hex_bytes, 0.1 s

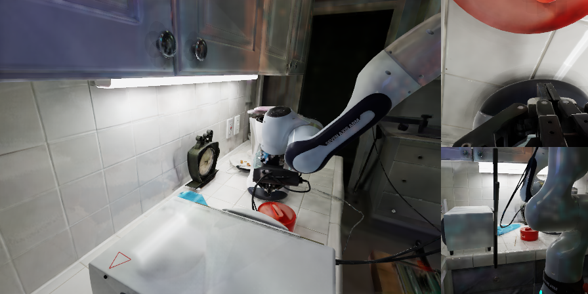R 196 436 710, 8 95 29, -98 3 19, 0. Camera 492, 1 34 94, 100 -3 0

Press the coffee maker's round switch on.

7F1800805800800800FFF
